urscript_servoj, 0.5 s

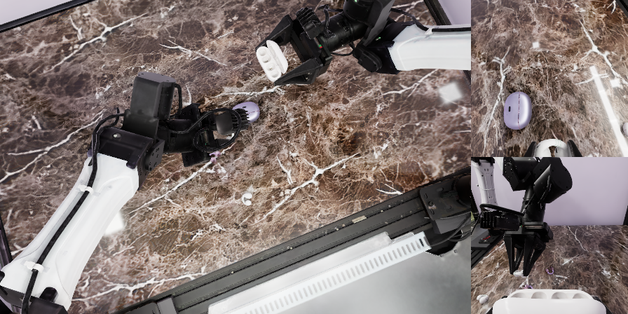R joints 27 116 63 47 -72 -5, 359 -71 189, -9 100 -3, 100 8 -3, 69. L joints -38 107 74 -26 40 53, 283 45 119, -8 -74 -66, -98 17 -7, 26. Camera 126 91 766, 17 -7 -98, -37 -93 0
servoj([0.4759, 2.0275, 1.1020, 0.8141, -1.2615, -0.0802]) # right
rq_move(71) # right
servoj([-0.6560, 1.8684, 1.2933, -0.4593, 0.6907, 0.9211]) # left
rq_move(186) # left

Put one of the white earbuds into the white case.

servoj([0.4693, 2.0337, 1.1099, 0.8139, -1.2750, -0.0827]) # right
rq_move(83) # right
servoj([-0.5670, 1.8589, 1.1216, 0.3323, 1.0135, 0.4200]) # left
rq_move(193) # left
